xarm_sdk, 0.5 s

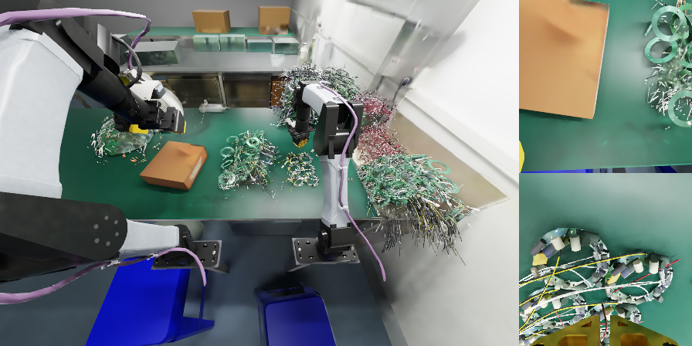R 438 -211 81, -11 -11 -99, 34 -94 6, 1. L 271 264 297, 44 -3 -90, -4 -100 1, 93. Camera -85 -1 552, 61 -2 -80, -3 -100 1
right.set_servo_cartesian([437.7, -211.3, 80.8, 176.3, 7.8, 19.6])
right.set_gripper_position(8)
left.set_servo_cartesian([270.6, 264.3, 296.8, 179.1, -26.3, -1.7])
left.set_gripper_position(850)

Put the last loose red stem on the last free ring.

right.set_servo_cartesian([436.3, -190.3, 76.3, 178.8, 8.9, 15.2])
right.set_gripper_position(0)
left.set_servo_cartesian([270.4, 264.2, 296.9, 179.1, -26.3, -1.8])
